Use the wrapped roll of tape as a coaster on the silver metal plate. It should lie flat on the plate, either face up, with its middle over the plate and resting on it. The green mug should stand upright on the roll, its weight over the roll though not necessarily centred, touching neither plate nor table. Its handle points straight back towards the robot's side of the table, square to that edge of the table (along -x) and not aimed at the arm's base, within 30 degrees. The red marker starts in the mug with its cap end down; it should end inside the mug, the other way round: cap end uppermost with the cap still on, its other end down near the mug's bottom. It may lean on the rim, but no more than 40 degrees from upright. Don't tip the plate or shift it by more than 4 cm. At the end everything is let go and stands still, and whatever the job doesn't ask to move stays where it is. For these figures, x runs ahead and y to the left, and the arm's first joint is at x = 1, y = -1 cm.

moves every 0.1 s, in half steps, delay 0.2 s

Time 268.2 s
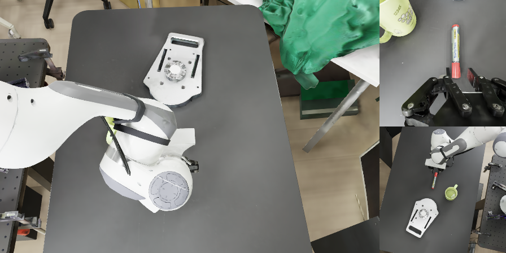C564 R493723328497588547600501506038e408584306

R506518502
R505516503
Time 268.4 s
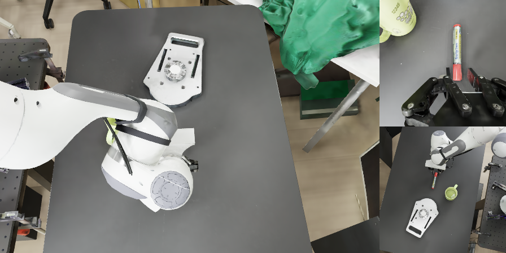C564 R493725329496588547600500507038e409586307

R504510501
R504510501
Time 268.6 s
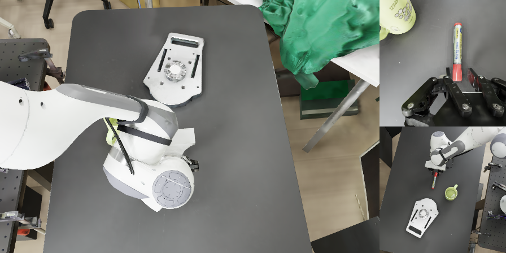C564 R493726329496588547600500508038e409587307

R504510499
R504512501500498500462
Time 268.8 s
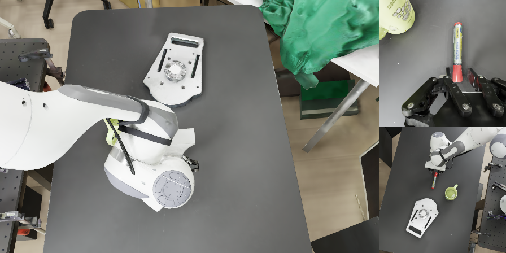C564 R493727329496588547600500508038e410587307

R502512499500498500462
R502506499500500500465
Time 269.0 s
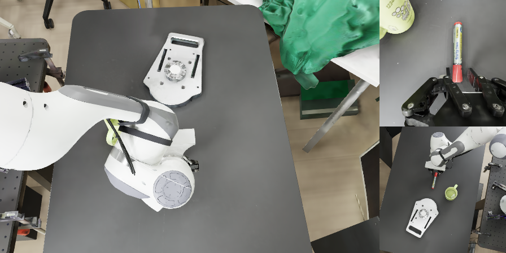C564 R493728329496588547600500508030e410588307

R502504499500500500475
R502502501500500500484
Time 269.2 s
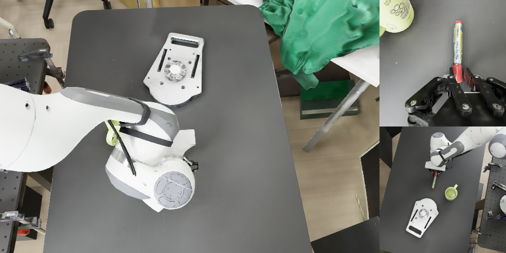C564 R493729329496588547600500508017e410588306

R502502501500500500484
R502502501500500500484
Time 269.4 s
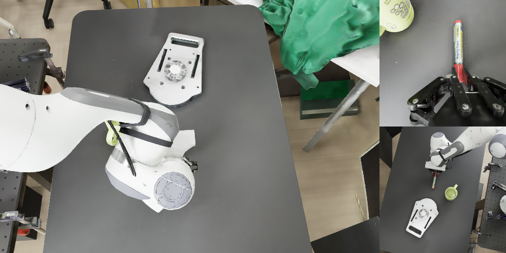C564 R493729329496588547600500508016e410589306

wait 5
R498480501496500499490
R493460502
R472422511482500499490
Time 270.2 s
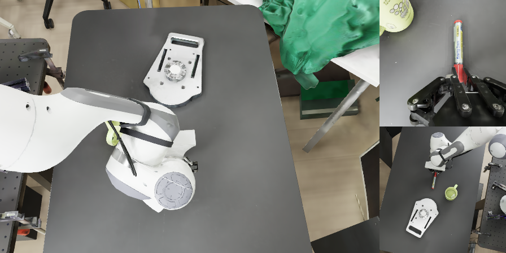C564 R493728329496588547600500508016e410587307

R452400517469500498490
R438388525460500496490
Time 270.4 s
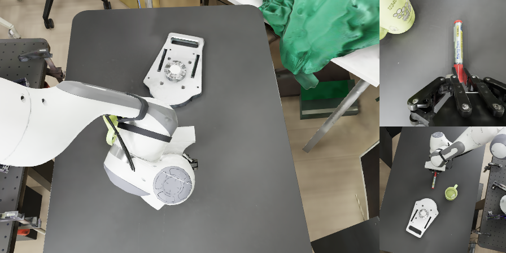C564 R491719330496592540600500509016e406577312

R436392525462500496490
R438396517462502496490
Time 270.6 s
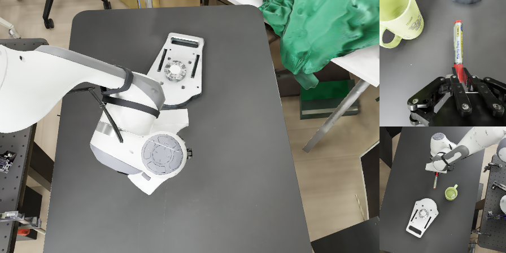C564 R487710333497596529600500509016e402567320

R438394515461502498490
R432396522455500497490
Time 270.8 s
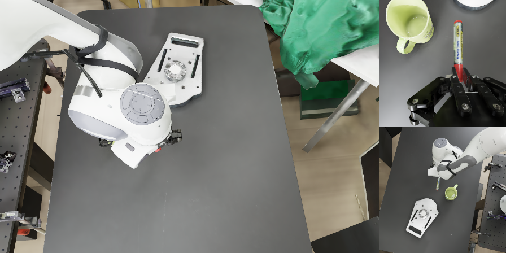C564 R481699334498599517600500509016e394556331

R425400526453500496490
R419434525450502495490
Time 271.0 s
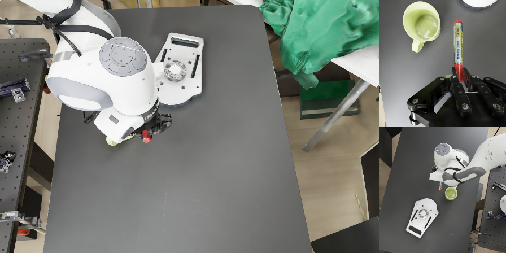C564 R475688337500600501600500509016e383548343

R415462524447502497490
R437502519460502496490
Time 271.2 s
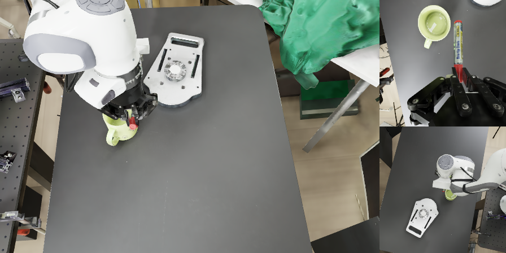C564 R467679340501599483600500509016e373544352

R460516510474502495490
R486516496490502499490
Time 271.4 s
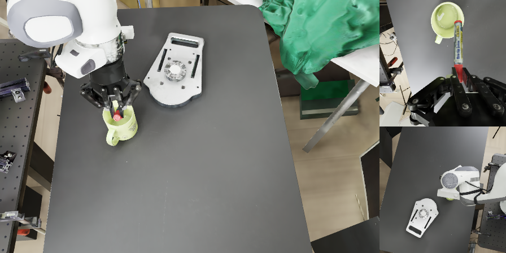C564 R458679343503594466600500509016e367542357

R497506497
R501496498
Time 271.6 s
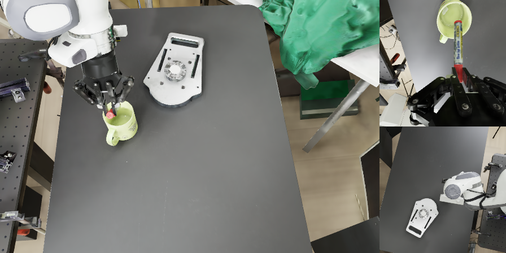C564 R457681343503593463600500508016e367542358

R497496497
R496498499
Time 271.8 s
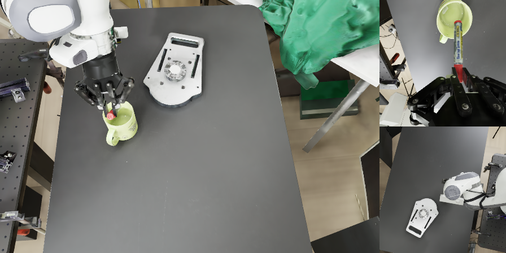C564 R458681343503593463600500508016e368542357

R497498497
R496498499
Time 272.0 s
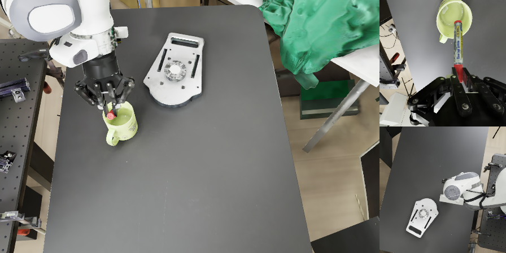C564 R458681343503593463600500508016e368542357

hold
hold
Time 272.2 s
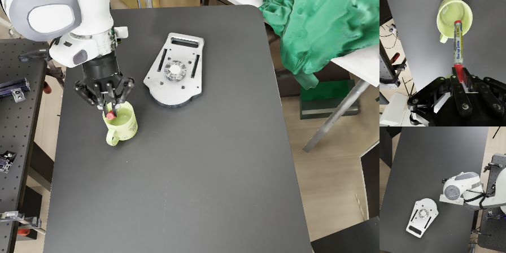C564 R457681343503593463600500508016e367542358

hold
hold
